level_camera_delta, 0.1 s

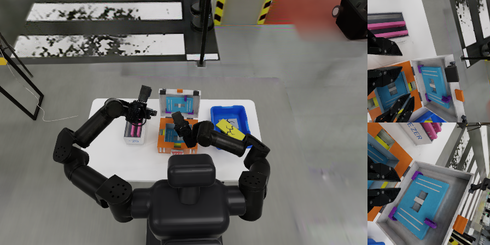R -12 1135 654, -21 59 78, 88 -24 42, 13. L -157 1031 641, 18 83 53, 95 1 -32, 22. Camera 1339, 2 87 49, 100 -2 0

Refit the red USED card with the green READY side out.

R500492482485479484499 L459499486500505501501
